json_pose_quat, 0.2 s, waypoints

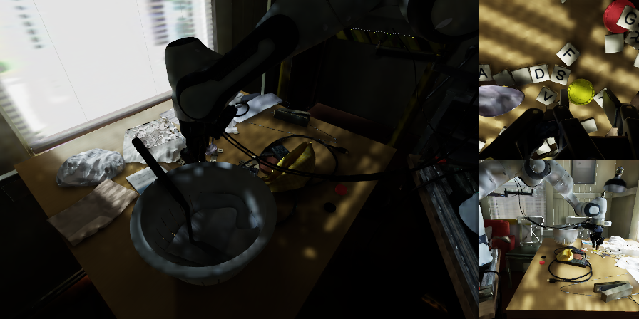R 738 -33 31, -1 0 -100, 5 100 0, 40. Camera 474 476 520, 20 -74 -65, -96 -26 0
{"arm": {"position": [0.738, -0.033, 0.031], "rotation": [0.005, -0.027, -1.000, -0.002], "gripper": 0.040}}

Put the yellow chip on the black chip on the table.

{"arm": {"position": [0.739, -0.035, 0.016], "rotation": [0.002, -0.026, -1.000, 0.000], "gripper": 0.039}}
